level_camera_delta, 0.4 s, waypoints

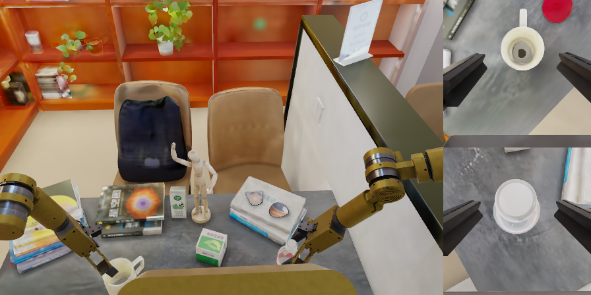R 198 848 534, -38 91 19, 44 0 90, 89. L -303 831 497, 19 97 17, 68 0 -73, 90. Camera 1014, 1 65 76, 100 -1 0

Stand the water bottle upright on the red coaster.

R501530498500500500502 L500500500500500500501
